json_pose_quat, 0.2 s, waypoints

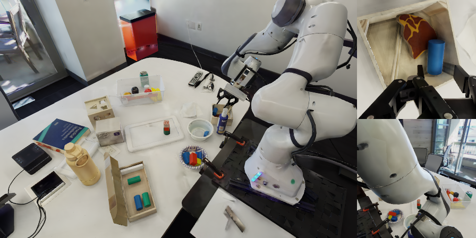R 372 -383 89, 30 26 -92, 91 20 35, 47. Camera 34 516 904, 42 -55 -72, -80 -61 0
{"arm": {"position": [0.372, -0.383, 0.089], "rotation": [0.040, 0.602, 0.772, 0.198], "gripper": 0.047}}

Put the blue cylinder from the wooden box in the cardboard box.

{"arm": {"position": [0.375, -0.386, 0.085], "rotation": [0.042, 0.596, 0.776, 0.203], "gripper": 0.048}}
